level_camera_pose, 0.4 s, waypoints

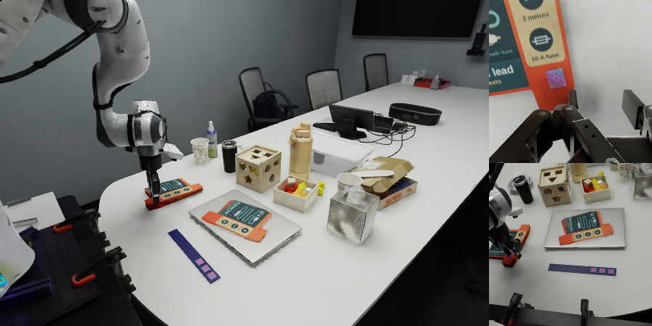R -334 560 878, -2 99 -11, 44 -8 -89, 50. Camera 629, -1 44 90, 100 2 0
R416640469498599489544492411050

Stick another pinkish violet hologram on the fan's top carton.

R433633446495600496483495402028
